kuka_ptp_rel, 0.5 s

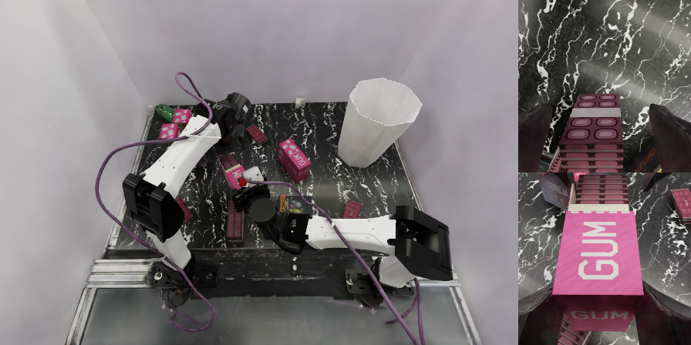R joints 75 97 58 27 43 8, 232 121 207, 85 51 -15, 51 -86 1, 54. L joints -27 102 102 -73 -23 -50, 352 184 208, 41 24 -88, 48 -87 -2, 84. Camera -103 45 850, 51 4 -86, 3 -100 -2

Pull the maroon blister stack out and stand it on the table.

R: GRIP(13.8)
L: PTP_REL {A1 -1.09, A2 -1.52, A3 -4.03, A4 2.03, A5 -0.14, A6 -1.24}
L: GRIP(83.9)
